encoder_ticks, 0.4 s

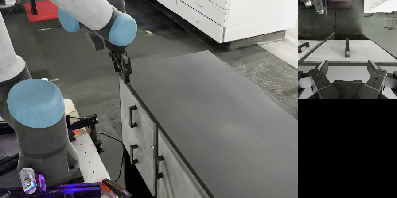R joints -160 -97 140 -139 -92 201, 292 239 432, 9 0 -100, 2 100 0, 75. Camera -57 -726 1023, 35 76 -56, 91 -42 0
226,949,3645,467,1001,4333,75

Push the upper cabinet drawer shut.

223,917,3621,540,1008,4331,85
